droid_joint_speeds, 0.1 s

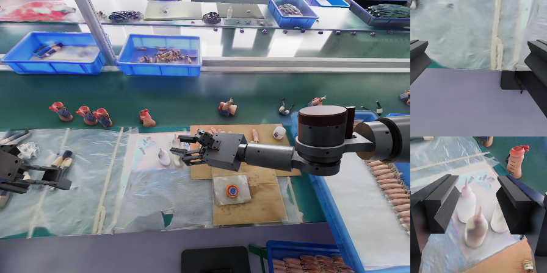R joints -8 96 -13 -58 36 20 60, 453 163 122, 40 77 -49, 89 -45 2, 35. L joints 35 48 -66 -113 -79 130 -70, 328 462 151, 3 -2 -100, 3 -100 3, 82. Camera 205 115 563, 53 -6 -85, -5 -100 4

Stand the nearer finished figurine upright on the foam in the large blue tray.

[0.00, -0.01, 0.03, -0.01, -0.06, 0.03, 0.00, 0.57, 0.00, 0.00, 0.00, 0.00, 0.00, 0.00, 0.00, 0.01]
